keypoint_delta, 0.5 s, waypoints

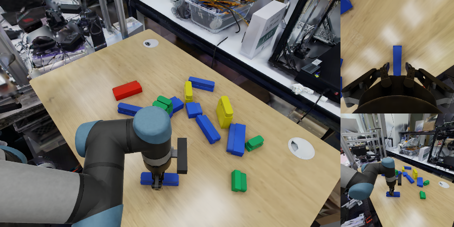R -34 610 229, 0 100 0, -3 0 -100, 51. Camera 671, 0 79 61, 100 0 0

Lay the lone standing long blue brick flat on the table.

R499537501500501500501501500
